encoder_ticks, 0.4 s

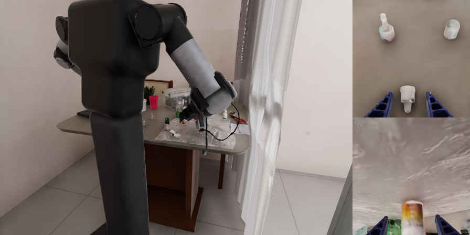R joints -21 -36 31 -96 -64 49 48, 375 -51 23, 27 59 -76, -91 42 1, 51. L joints -16 70 -54 -75 159 50 -140, 276 251 18, 21 -82 -53, -97 -25 0, 37. Camera -519 -638 442, 76 55 -35, 59 -81 0
1808,1638,2400,957,1325,2611,2598,51,1861,2844,1431,1198,3853,2619,460,37

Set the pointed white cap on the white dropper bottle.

1802,1648,2405,970,1331,2608,2597,40,1855,2833,1428,1212,3850,2621,460,31
